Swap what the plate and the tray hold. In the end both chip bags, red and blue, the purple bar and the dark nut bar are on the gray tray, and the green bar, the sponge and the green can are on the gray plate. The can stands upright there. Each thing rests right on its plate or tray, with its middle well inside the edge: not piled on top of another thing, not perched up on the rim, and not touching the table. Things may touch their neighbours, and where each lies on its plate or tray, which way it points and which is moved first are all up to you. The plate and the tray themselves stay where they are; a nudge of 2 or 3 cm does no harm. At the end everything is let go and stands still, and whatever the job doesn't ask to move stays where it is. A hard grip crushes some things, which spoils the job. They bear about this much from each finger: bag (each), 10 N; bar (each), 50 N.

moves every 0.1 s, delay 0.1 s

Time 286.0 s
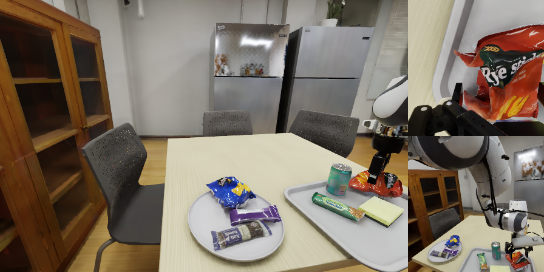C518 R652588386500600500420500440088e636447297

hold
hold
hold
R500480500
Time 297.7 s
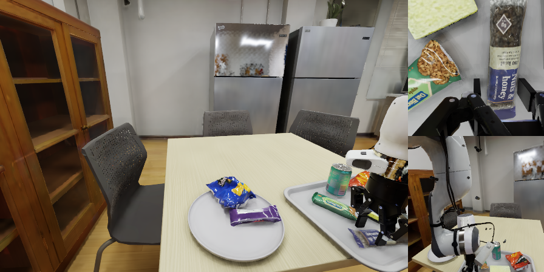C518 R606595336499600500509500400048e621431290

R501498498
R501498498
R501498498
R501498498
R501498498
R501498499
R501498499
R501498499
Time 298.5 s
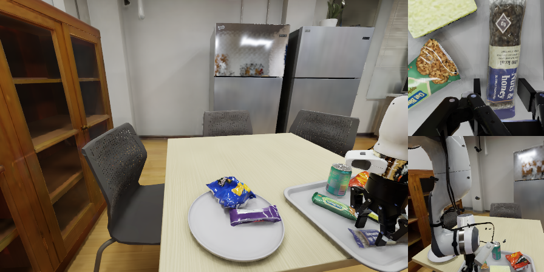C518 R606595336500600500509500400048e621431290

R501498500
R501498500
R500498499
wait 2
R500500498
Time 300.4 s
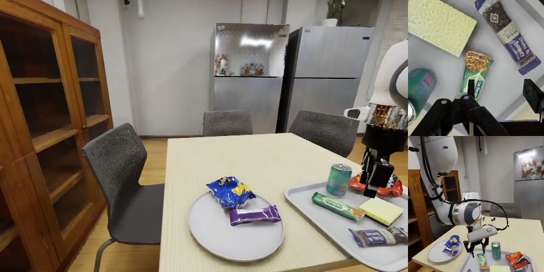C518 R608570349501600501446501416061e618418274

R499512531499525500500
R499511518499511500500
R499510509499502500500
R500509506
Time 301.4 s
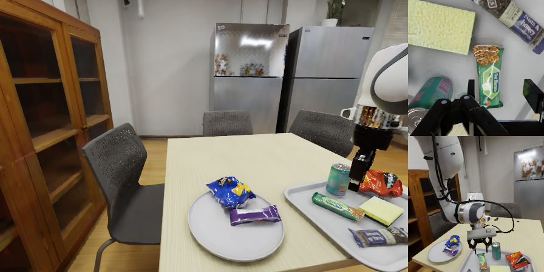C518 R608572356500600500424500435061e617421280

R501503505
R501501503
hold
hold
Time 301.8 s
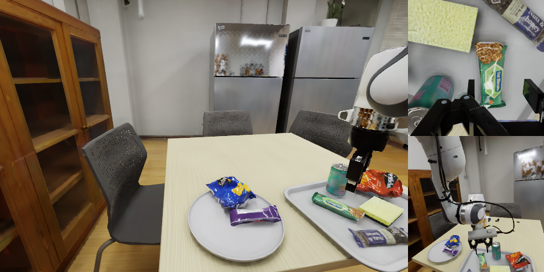C518 R608574358500600500424499435061e618423282

R501499498
R501499498
R501499498
R500499498
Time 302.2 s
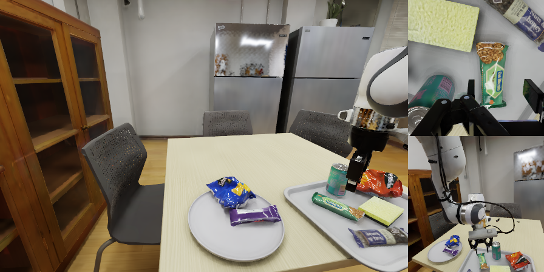C518 R608574358500600500425500434061e618423282

R500499498
R500499498
R500499498
R500499498
R500499498
R500499498
R500499499
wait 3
R500509502
R499520504
R499541506
R496561510
R495565510
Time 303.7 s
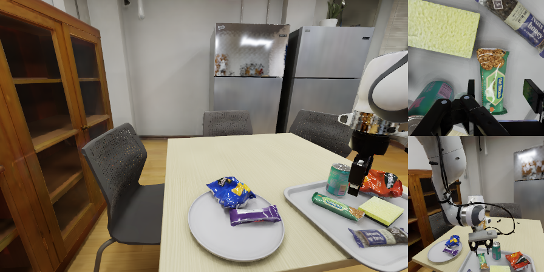C518 R609576357502600499425500434061e618424283

R494564509502501503500
R495546508502501502500
R496529507502501502500
R496515509
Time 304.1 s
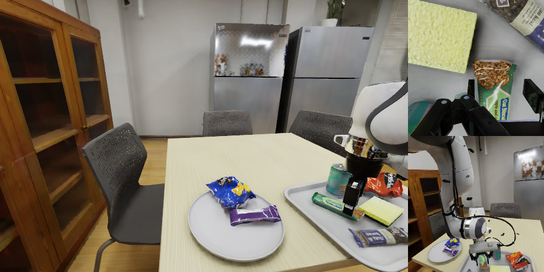C518 R608591356501600498425499434061e618433293

R497507510503501501500
R497506510503501501500
R497506508503500501500
R497506508503500501460
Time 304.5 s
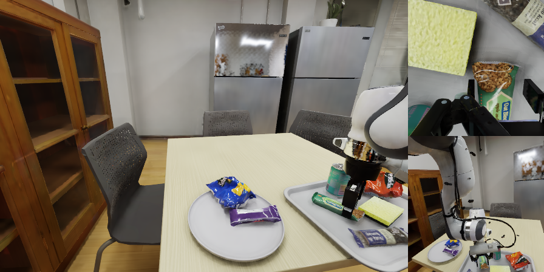C518 R608594356501600498425499434061e618434294

R497506507503501501460
R497506506502501501460
R498506504501500501460
R499505503500500501463
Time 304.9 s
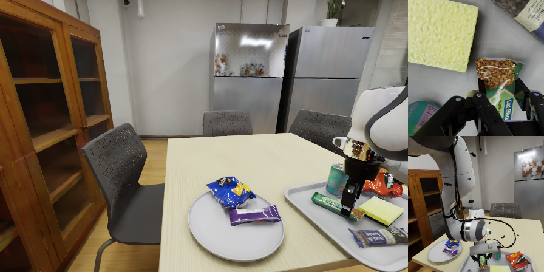C518 R608594357500600500425500434035e618435295

R499504502500500500469
R499504501500500500469
R499504500500500500469
R499504500
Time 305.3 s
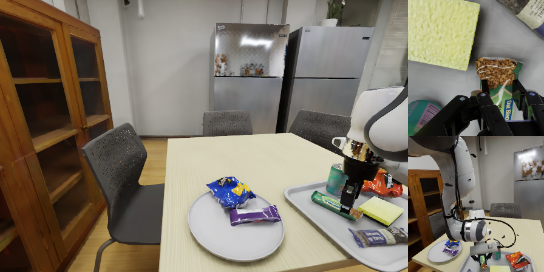C518 R608594358500600500425501434031e618435295

R499504500
R499491500
R499479500
R490455497499498501490
R482432492499496501490
R462427482498491500490
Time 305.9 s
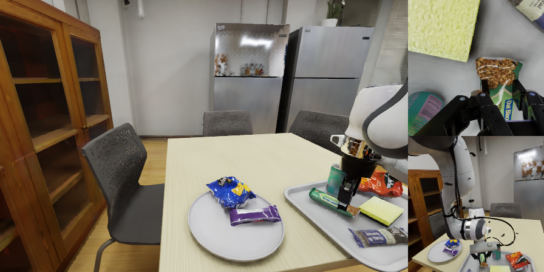C518 R605591360499600502425501434031e618433293

R447430470498486498490
R433448459497482498490
R425465454496480498490
R424479454496479497490
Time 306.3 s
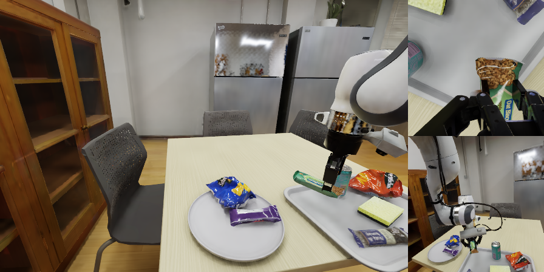C518 R587575357498600503434501425031e613424284

R425487458497479497490
R426491461497480497490
R427492464498480497490
R427496467498480496490
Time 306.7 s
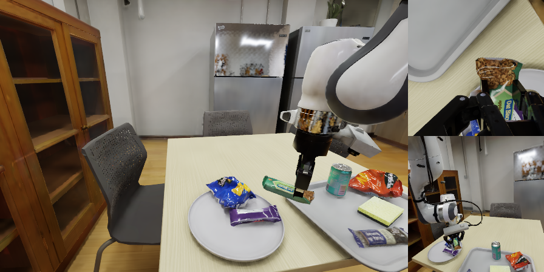C518 R560572347497600502452500412031e603421282

R427501471499480496490
R428517477498481496490
R429532483498483497490
R450548491498488497490
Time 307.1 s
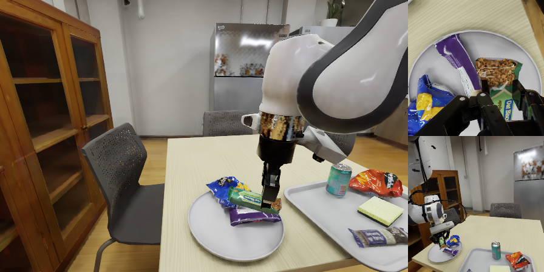C518 R539572339497600502469501405031e595422282

R470559498498493497490
R491554501498496497490
R501544503
R504525503
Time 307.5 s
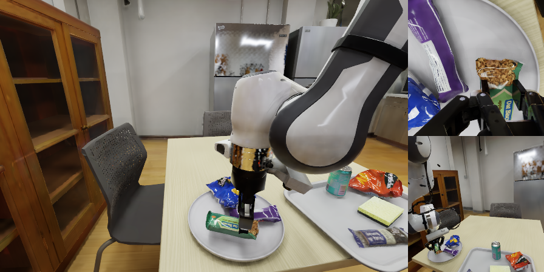C518 R526589334500600500479500402031e585434292

R503509503
R501498503
R502495502
R503496501
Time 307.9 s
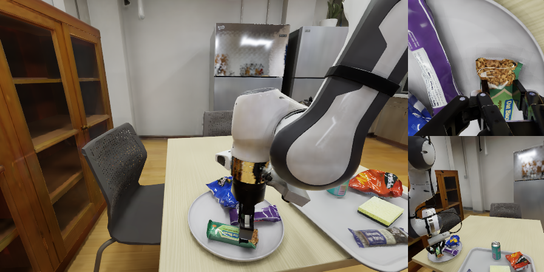C518 R526594334500600499479499402031e584438296

R503496501
R503496500501500500523
R503496500501500500523
R503496500501500500523
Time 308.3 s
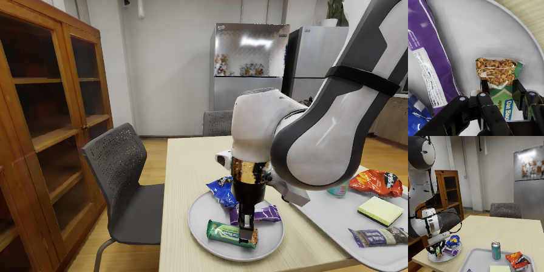C518 R526594335500600500480499402035e584438296

R503496499500500499515
R502495498500500499506
R501495498
R502496498
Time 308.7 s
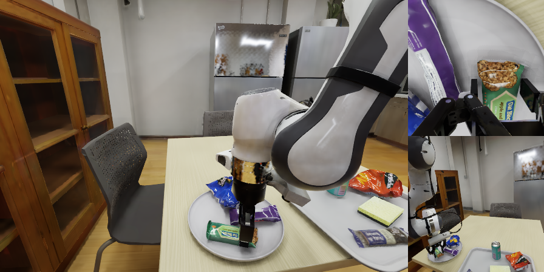C518 R527594335500600500479500402054e584438296

R502496498
R502497498
R502498498
hold
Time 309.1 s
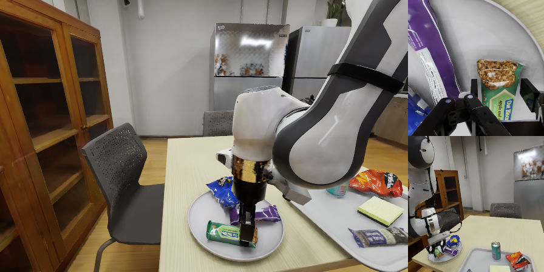C518 R527593335500600500480500402054e584437295

hold
hold
hold
R500480500
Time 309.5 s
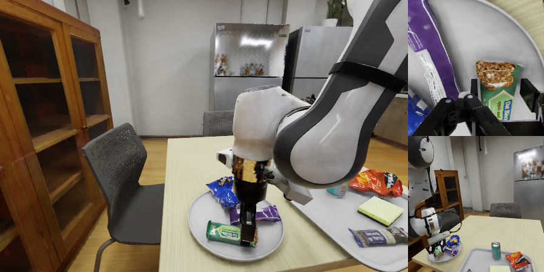C518 R527593334500600500480500402054e584436295

R499459501
R514433513500494500500
R532415525500486500500
R558440543501476500500
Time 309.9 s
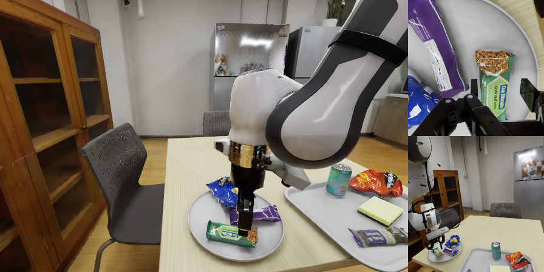C518 R526586335500600499479499402054e586433292

R577473554501470500500
R564500543500474501500
R541514528498481502500
R510515510498490503500
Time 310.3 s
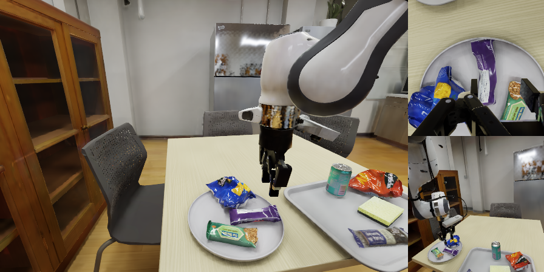C518 R547570350503600501503501400054e599424285

R488511500499496503500
R482506500500498503500
R485504503501498503500
R490504506
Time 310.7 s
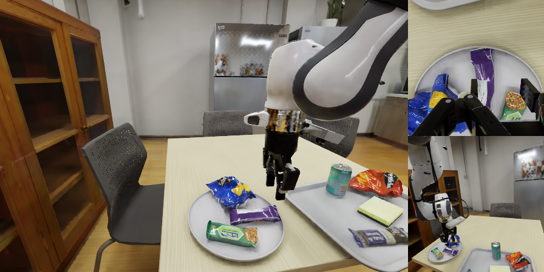C518 R548572349502600499508499400054e602425287

R493504507
R494504508
R494504508
R494504508
R494504507
R496504505
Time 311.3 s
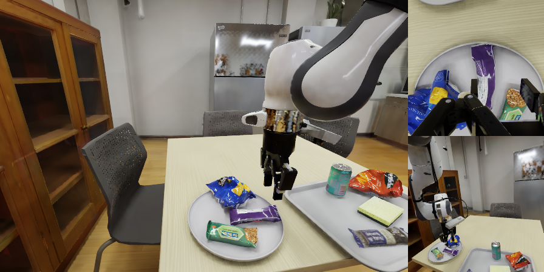C518 R547573350501600499509499400054e601426287

R498503503
R500501502
R502500501
R502499500
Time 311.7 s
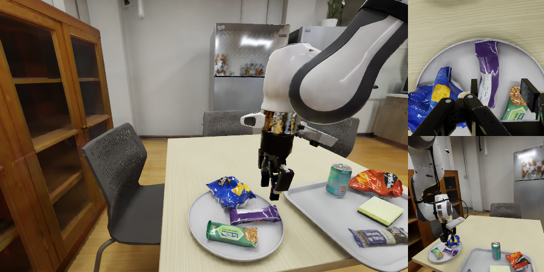C518 R545574351500600500509500400054e602427289

R502498500
R501498499
R501498499
R500498499
R500498499
R500498499
R500498499
R501498499
R501499499
R501499499
R501499499
R501499499
R500510501
R499521504
R498542506
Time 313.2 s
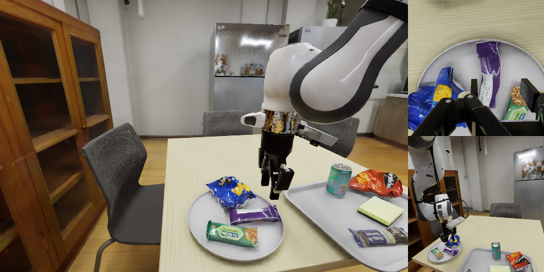C518 R546574351500600500509500400054e602428290

R495561508
R494566505
R494564502
R495546501
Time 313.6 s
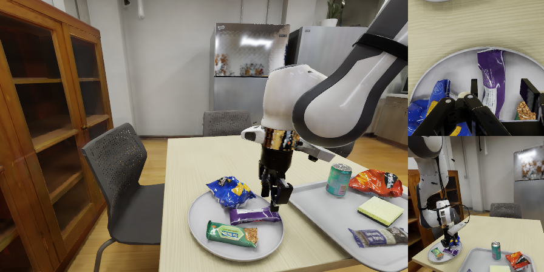C518 R547583351500600501509501400054e600433294

R496529501
R497515503
R498508504
R498506504
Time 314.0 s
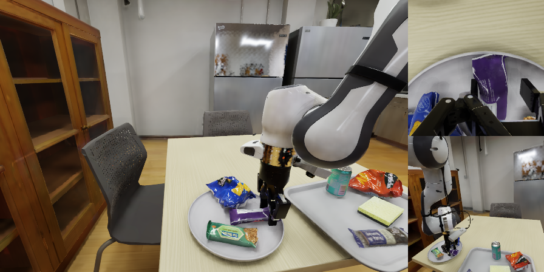C518 R546593350499600499508499400054e599439299

R499506504
R499506503501500499460
R499506503501500499460
R499506502500500499460
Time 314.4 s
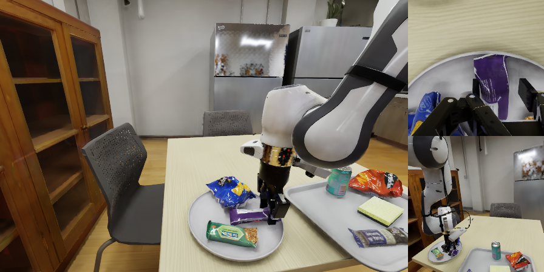C518 R546593350499600500508500400046e598439299

R498505502500499499460
R499505501500500500469
R500504501500500500478
R501504500499500500478
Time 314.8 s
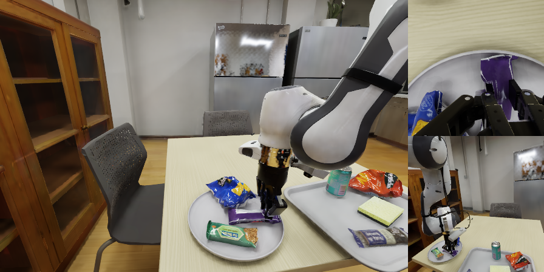C518 R546594351500600500509500400022e597440300

R501503500499500500478
R501502499
R501502499
hold
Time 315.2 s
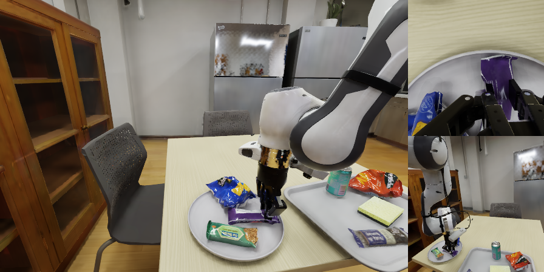C518 R546594351500600500509500400022e597440300

hold
R501489499
R501478499
R501452499
R502428498
R511409497500504499490
R521400493500508497490
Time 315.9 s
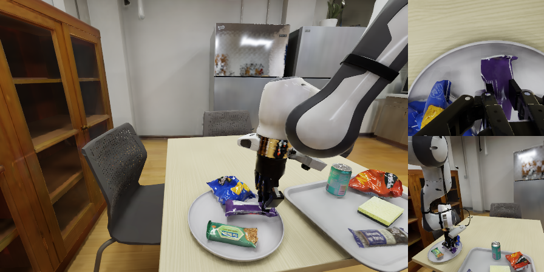C518 R543586353497600499507500400022e600436297

R539411488500518496490
R553426485500527496490
R563449483499535496490
R567465482499540497490
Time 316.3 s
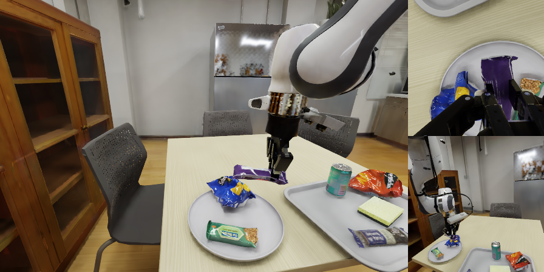C518 R551563356497600500487500401022e604422283

R566480483499543497490
R565488484499545498490
R562498488500546498490
R559505492500545499490
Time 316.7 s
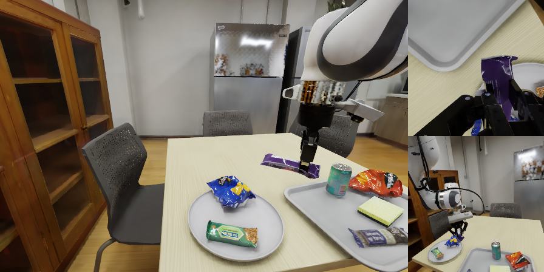C518 R570558355499600499447499415022e606416274

R553521496501542499490
R547535499501539500490
R534555501502531500490
R523571503501524500490
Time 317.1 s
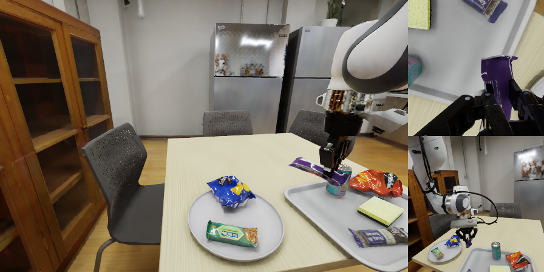C518 R588565355501600499417500445022e610418276

R509574500501515501490
R500569499500508501490
R496552500501504501490
R495536500
